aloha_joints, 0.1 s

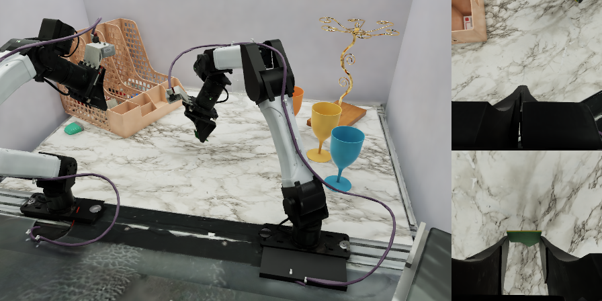R joints 39 128 109 -61 -27 -70, 329 23 70, -19 46 -87, 93 36 -2, 39. L joints -5 39 52 -55 19 15, 188 245 220, 67 -38 -64, -49 -87 2, 0. Camera -641 -243 687, 81 16 -56, 19 -98 0
[-0.096, 0.676, 0.902, -0.955, 0.334, 0.265, 0.00, 0.684, 2.241, 1.902, -1.071, -0.477, -1.226, 0.44]

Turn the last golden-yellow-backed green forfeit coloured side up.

[-0.096, 0.676, 0.902, -0.955, 0.334, 0.265, 0.00, 0.587, 2.077, 1.584, -0.633, -0.825, -1.074, 0.39]
